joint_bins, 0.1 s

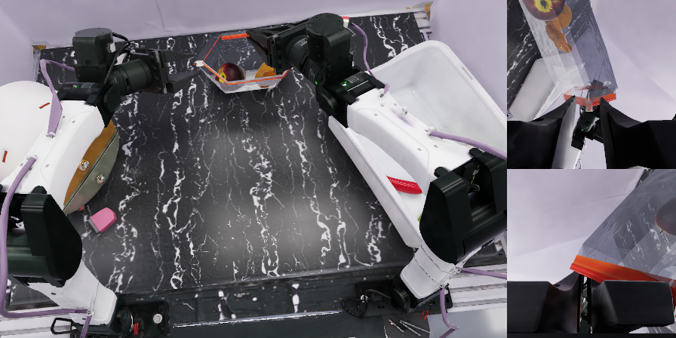R joints 23 106 83 6 -5 96, 511 -34 264, 85 45 -28, -30 -4 -95, 2. L joints -8 109 88 -15 39 -98, 482 110 224, 55 -70 -45, 65 3 76, 32. Camera 17 10 825, 35 -2 -94, -9 -100 -1

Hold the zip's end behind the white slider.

128 128 128 128 128 128 0 128 128 128 128 128 128 97
